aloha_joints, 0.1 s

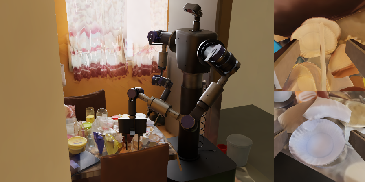R joints 95 -92 -136 -103 -24 71 38, 266 -11 28, 64 29 -71, 42 -91 0, 85. L joints 49 77 -51 -82 -21 115 -118, 524 349 78, 9 27 -96, 94 -34 0, 58. Camera 978 1677 932, -32 -88 -34, -94 34 0
[0.858, 1.345, -0.890, -1.439, -0.368, 2.001, -2.066, 0.65, 1.656, -1.610, -2.368, -1.799, -0.419, 1.234, 0.669, 0.95]

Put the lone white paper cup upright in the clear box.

[0.863, 1.354, -0.904, -1.437, -0.350, 2.003, -2.054, 0.59, 1.654, -1.618, -2.361, -1.789, -0.420, 1.230, 0.665, 0.95]
